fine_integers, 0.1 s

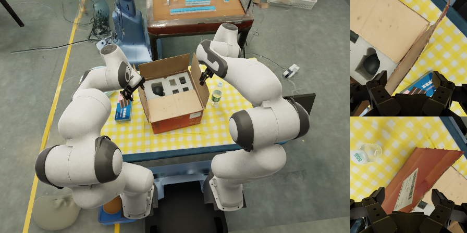R 493 -176 316, -5 19 -98, -70 69 17, 79. L 436 205 311, 2 -16 -99, -71 70 -13, 77. Camera -194 36 1192, 48 -2 -88, -8 -100 -1
49276,-17550,31647,-11843,28701,3027,7854,43644,20506,31071,11837,-28528,2483,7720

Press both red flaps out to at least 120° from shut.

50669,-20381,29701,-11888,28071,4636,6366,42475,22871,29853,11764,-28010,4588,6408
